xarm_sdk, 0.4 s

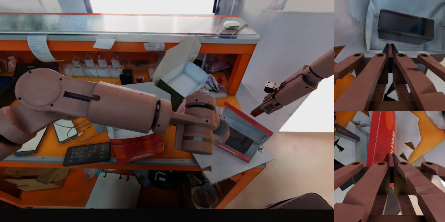R 437 -305 175, 24 24 -94, 82 -57 6, 0. L 391 -188 87, 35 -39 -86, -59 -80 12, 0. Base. Head 0 46. Camera 58 0 575, 69 0 -72, 0 -100 0
right.set_servo_cartesian([436.6, -305.1, 175.3, 176.4, -19.6, 56.3])
right.set_gripper_position(0)
left.set_servo_cartesian([390.8, -187.6, 86.6, 171.8, -30.2, -32.1])
left.set_gripper_position(0)
base.move(0.0, 0.0, 0.0)
head.move(0.0, 45.8)

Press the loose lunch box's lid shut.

right.set_servo_cartesian([419.2, -293.8, 163.9, 176.4, -19.6, 56.3])
left.set_servo_cartesian([390.7, -187.5, 86.6, 171.8, -30.1, -32.1])
head.move(0.0, 45.6)
